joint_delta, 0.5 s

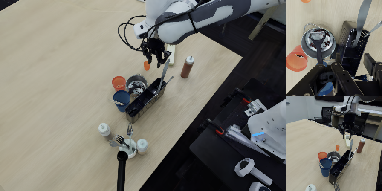R joints -6 16 24 -114 2 125 -88, 545 198 233, -11 10 -99, -97 -24 8, 44. Camera 211 593 921, 32 -32 -89, -69 -72 0

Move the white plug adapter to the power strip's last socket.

R473512409516490530686501
